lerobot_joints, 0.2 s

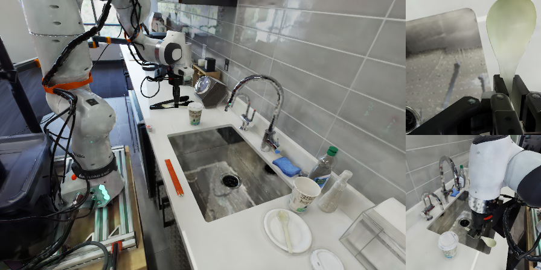R joints 30 1 12 -137 -2 136 55, 365 321 162, -2 -4 -100, 21 98 -5, 11. Camera 126 -602 628, 33 76 -56, 93 -36 6
{"j1.pos": 30.0, "j2.pos": 1.0, "j3.pos": 11.7, "j4.pos": -136.5, "j5.pos": -2.5, "j6.pos": 135.7, "j7.pos": 54.9, "grip.pos": 12}

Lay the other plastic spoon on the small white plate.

{"j1.pos": 27.7, "j2.pos": -4.7, "j3.pos": 9.2, "j4.pos": -142.1, "j5.pos": 0.6, "j6.pos": 138.2, "j7.pos": 54.5, "grip.pos": 0}
